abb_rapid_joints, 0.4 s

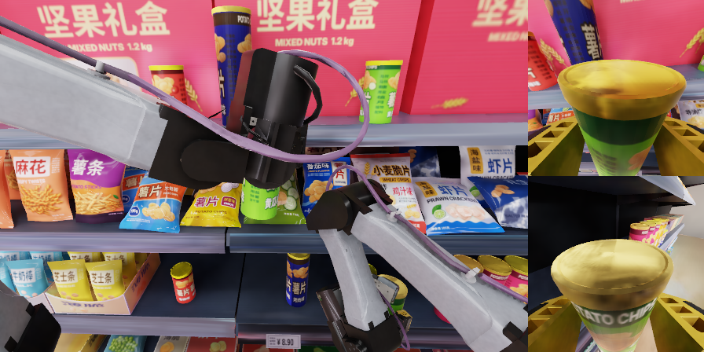R joints 31 167 43 75 74 46, 310 -277 -155, 65 -73 -21, -74 -67 4, 69. L joints -66 82 54 13 -69 -8, 285 11 279, 99 5 -10, 4 -99 -10, 69. Camera -132 -6 385, 91 5 -40, 4 -100 -2
T_ROB_R: MoveAbsJ [31.0,167.4,43.1,75.3,74.0,45.5], vmax, fine, tool0;
T_ROB_R: g_MoveTo 68.8;
T_ROB_L: MoveAbsJ [-66.5,82.3,54.5,12.9,-68.5,-8.3], vmax, fine, tool0;
T_ROB_L: g_MoveTo 69.0;

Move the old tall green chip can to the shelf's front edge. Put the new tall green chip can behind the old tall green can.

T_ROB_R: MoveAbsJ [31.1,164.6,43.1,73.2,76.1,47.1], vmax, fine, tool0;
T_ROB_R: g_MoveTo 58.5;
T_ROB_L: MoveAbsJ [-66.6,85.0,44.9,25.9,-73.7,-13.1], vmax, fine, tool0;
T_ROB_L: g_MoveTo 58.2;
